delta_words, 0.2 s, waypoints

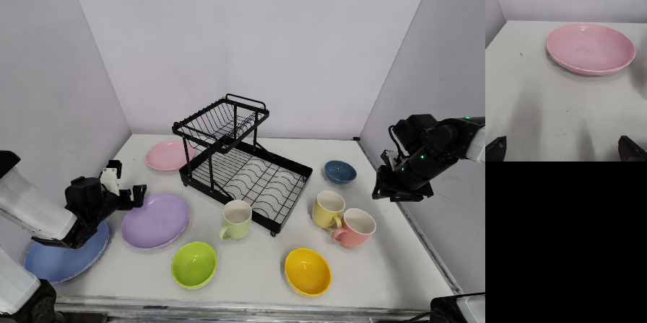R 384 431 362, 1 97 24, -98 -3 17, 45. L -366 525 469, 5 39 92, 100 -1 -5, 95. Camera 591, 1 66 76, 100 -1 0

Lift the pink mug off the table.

R left 17 near 37 tipnear 11 close 1
